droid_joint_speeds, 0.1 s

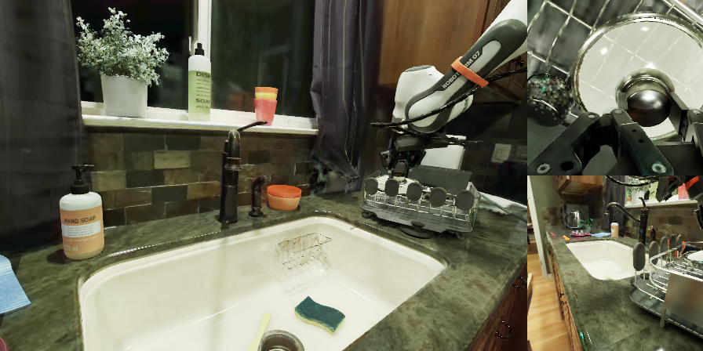R joints -18 10 -3 -121 -28 148 37, 591 -259 143, 19 -36 -91, 62 77 -17, 43. Camera 129 602 280, 82 -55 -19, -54 -84 7

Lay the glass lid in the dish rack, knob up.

[0.00, 0.04, 0.00, -0.02, -0.05, 0.06, 0.06, 0.96]
